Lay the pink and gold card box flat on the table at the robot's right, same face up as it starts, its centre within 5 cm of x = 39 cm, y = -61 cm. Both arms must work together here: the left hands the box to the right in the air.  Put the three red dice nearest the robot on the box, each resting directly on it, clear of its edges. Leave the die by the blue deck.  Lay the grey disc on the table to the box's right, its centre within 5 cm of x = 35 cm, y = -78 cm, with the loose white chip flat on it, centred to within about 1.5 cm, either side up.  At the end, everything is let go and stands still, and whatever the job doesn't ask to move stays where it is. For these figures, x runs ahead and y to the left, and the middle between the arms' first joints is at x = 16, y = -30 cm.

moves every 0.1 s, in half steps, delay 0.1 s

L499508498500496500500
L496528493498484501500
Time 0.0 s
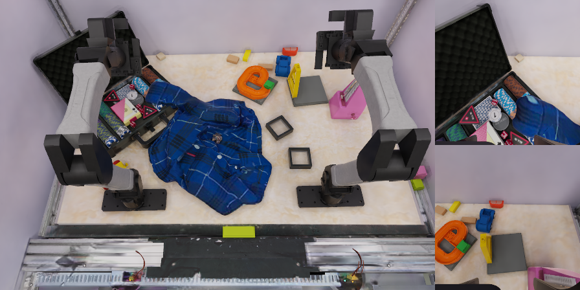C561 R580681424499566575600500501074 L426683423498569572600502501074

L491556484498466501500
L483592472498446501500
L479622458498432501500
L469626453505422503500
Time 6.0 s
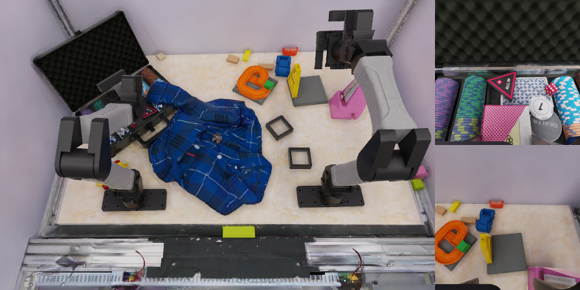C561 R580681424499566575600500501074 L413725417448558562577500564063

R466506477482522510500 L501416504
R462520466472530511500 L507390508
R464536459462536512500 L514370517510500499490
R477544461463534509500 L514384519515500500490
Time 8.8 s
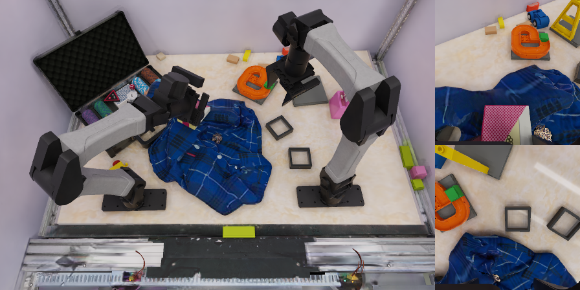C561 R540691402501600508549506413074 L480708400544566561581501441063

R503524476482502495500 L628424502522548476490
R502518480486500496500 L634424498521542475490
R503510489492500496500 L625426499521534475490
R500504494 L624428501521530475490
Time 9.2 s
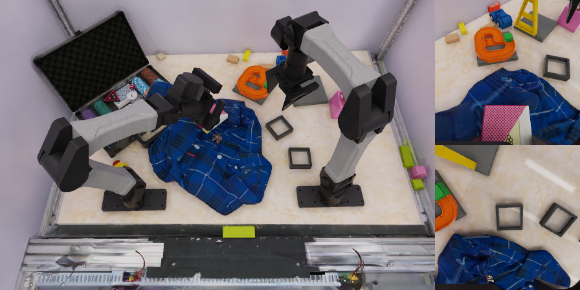C561 R540694399503600500549499413074 L494709396558565550566499425063

L625426503521526473490
L625426503521524473490
L629426504518524471490
L628426506518522471490
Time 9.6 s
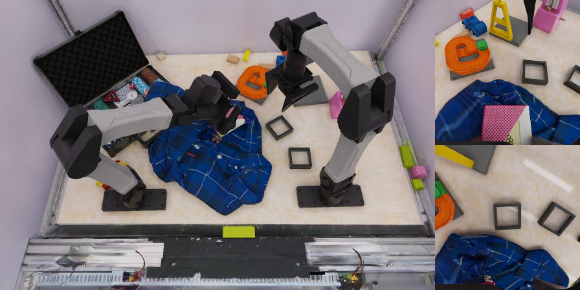C561 R540694399503600500549498413074 L507710393564564543556499417063

L624426510518520471490
L602426510517516474490
L592426513517510474490
L585426518515506474490
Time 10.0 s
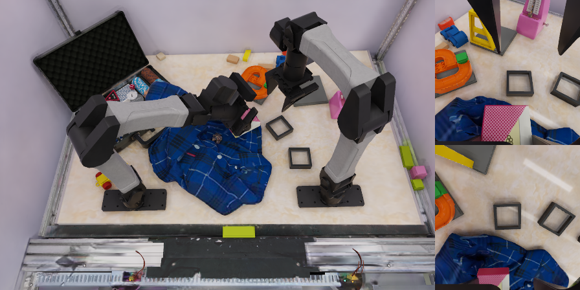C561 R540694399503600500549498413074 L518710393568562539550499413063

L586426520515504474490
L579426519516502476490
L571426520514500477490
L567426519514500477490
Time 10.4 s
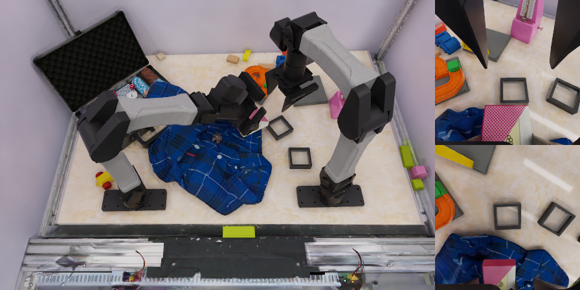C561 R540694399503600500549498413074 L524710393570561537547499412063

L562428518514498477490
L560432517514498477490
L560434517512498477490
L558432520512498477490
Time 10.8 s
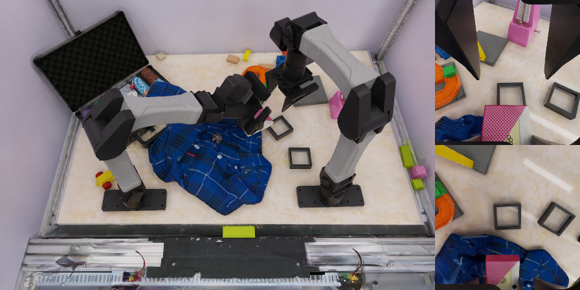C561 R540694399503600500549498413074 L527710393570561536546500411063

L554430519512496477490
L547428517514496477490
L545430515512496477490
L543432516512496477490
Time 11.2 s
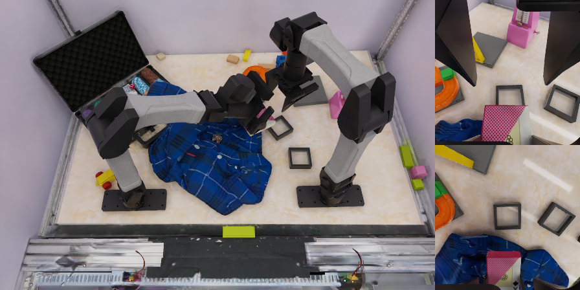C561 R540694399503600500549498413074 L529710393570561536546500411063

L543432516512496477490
L538438515510496478490
L526456511507498483490
L513476507503498491490
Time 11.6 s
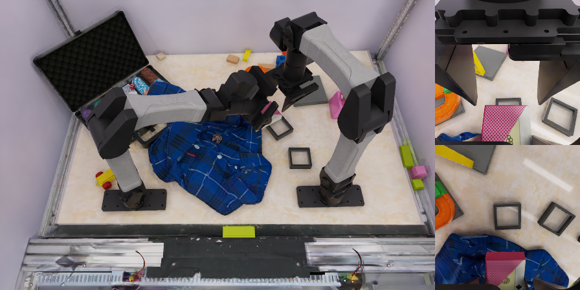C561 R540694399503600500549498413074 L534702395575553540547500412063

L501494502
hold
hold
hold
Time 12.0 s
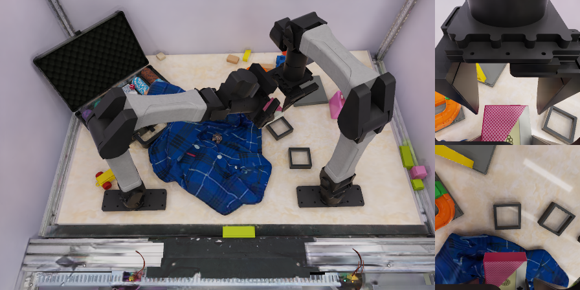C561 R540694399503600500549498413074 L534701396575552541548500412063

L499488498
L499476496
L499466496
L496462493
L491466490
L486470488496500508490
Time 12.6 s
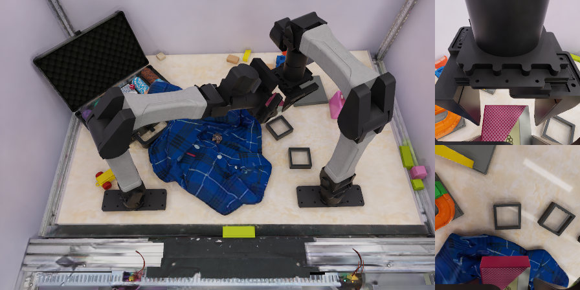C561 R540694399503600500549498413074 L536695397577549541548500412063

L482480489496500508490
L482490489496500508490
L479498488496500508490
L482498489498500507490
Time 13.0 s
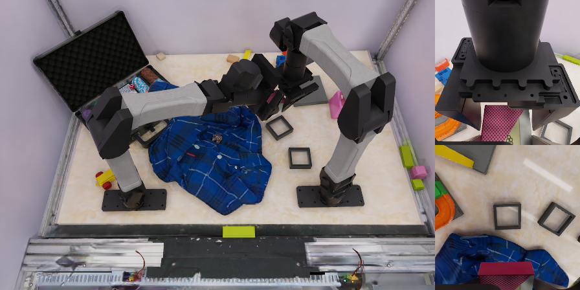C561 R540694399503600500549498413074 L536693397576550541548499412063

L484496488
L484494490
L487492491
L490492495
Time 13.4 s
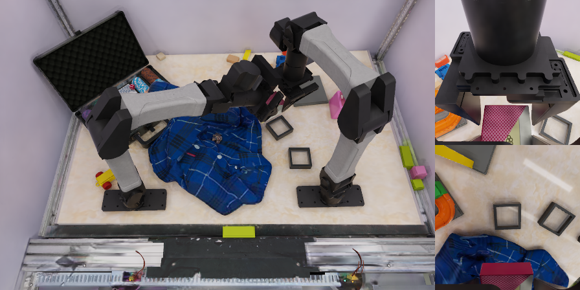C561 R540694399503600500549498413074 L535694396575552541548500412063

L495494497
hold
hold
hold
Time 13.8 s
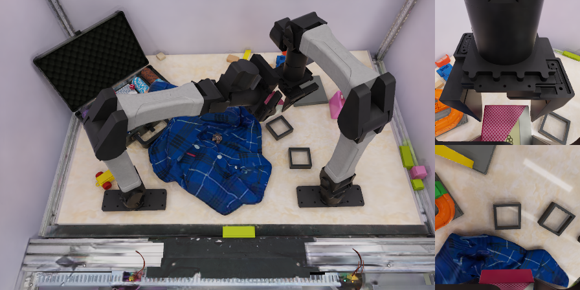C561 R540694399503600500549498413074 L534693395575552541548500412063

hold
R500498500501500502474
R500498500501500502474
R501498502501500502484
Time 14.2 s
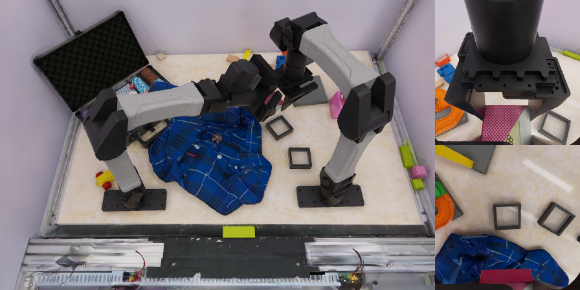C561 R540694399503600500549498413063 L534693395575552541548500412063

R503498501500500500485
R503500501500500500485
R503500501500500500485
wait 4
L501500502500500500514
L501500502500500500512
L501500502500500500511
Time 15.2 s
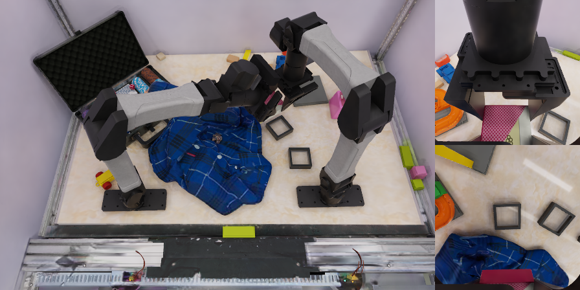C561 R540694399503600500549498413063 L534692395575551541548500412076

L500504500
L498508501
L498508501
L498508501
L472504486
L446498473
L425494460
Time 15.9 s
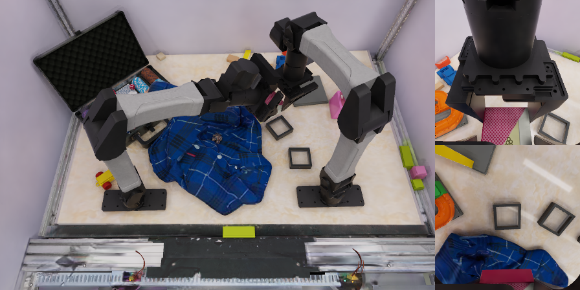C561 R540694399503600500549498413063 L533691394576551541548500412074

R509506501500486500490 L409504476497494503500
R520512502500472500490 L402522495494488508500
R520512504500472500490 L421542501491488513500
R526516511501466502490 L413558510487484519500
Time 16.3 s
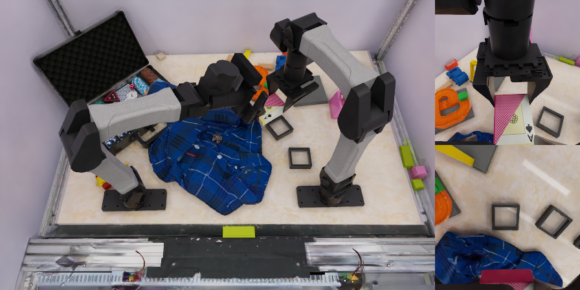C561 R542695397504600498557496418063 L522685392577546545551500414074

R528518514503460503490 L407562510487482519500
R520516517503468503490 L418556505488486516500
R519518519505464503490 L411550504488484514500
R519520521506458505490 L408548508488482514500
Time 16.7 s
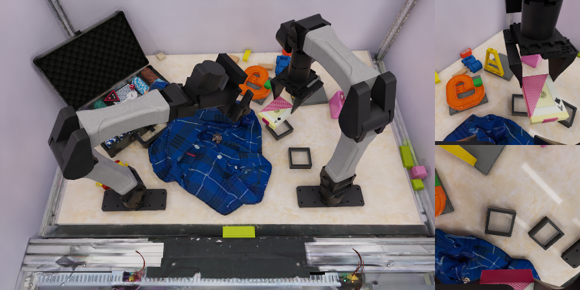C561 R547697397504600497569495428063 L512688395572549549556500417074

R515520521506466505490 L421550501488486514500
R519522519503464503490 L415552501486484515500
R519522521503458503490 L411554503486484515500
R515520521503466503490 L422554499486486515500
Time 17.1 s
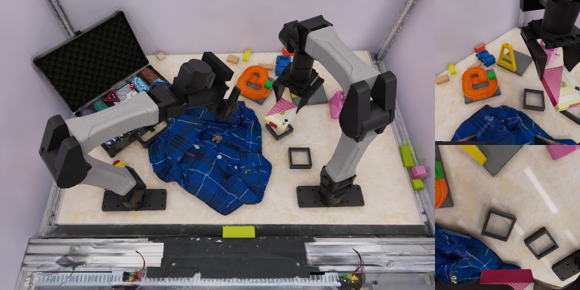C561 R550699397504600497582496443063 L502689398566550555564500423074

R519526521503464503490 L416554501486486515476
R523528520503460503490 L415552501486486515476
R519526519503466503490 L424552498486488515489
R519526521503462503490 L416552501485482513510
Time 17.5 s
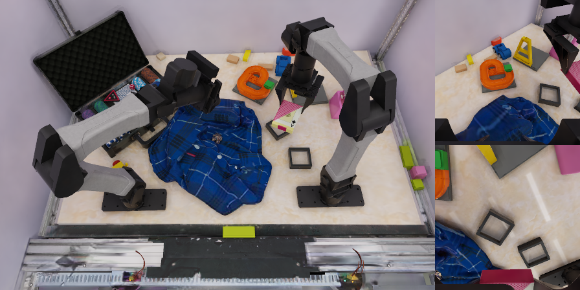C561 R553701397503600497591496458063 L490691402559552561572500431053

R521528521503458503490 L416552501486480510500
R517524520503466501490 L430552497486484510500
R521526521501464502490 L423550501486480510500
R524528522501458502490 L422548505486476509500
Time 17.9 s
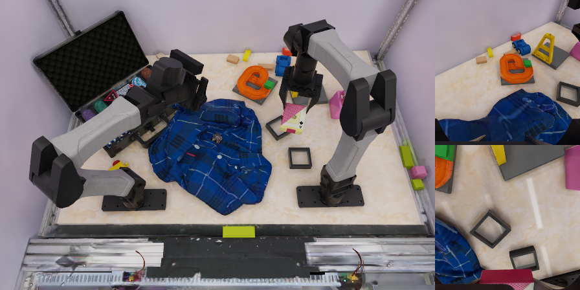C561 R556703397503600497597496475063 L481692405553553567578500438050

R519526521501466502490 L431548500486480509500
R520528519501464502490 L424548505484476509500
R523528520503460503490 L420548506485474507500
R519524519503468503490 L431548500485478507500
